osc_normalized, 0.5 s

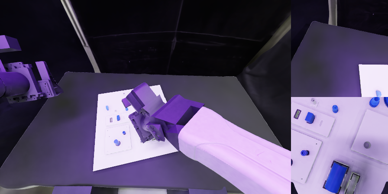R 242 -30 95, 32 24 -92, 56 -83 -2, 40. L 338 320 218, 73 15 -66, 21 -98 1, 73. Camera 121 -17 510, 57 0 -82, 1 -100 0

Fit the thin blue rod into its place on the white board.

[0.075, -0.385, -0.014, -0.017, 0.017, -0.290, -0.10, 0.000, 0.000, 0.000, 0.000, 0.000, 0.000, -0.97]
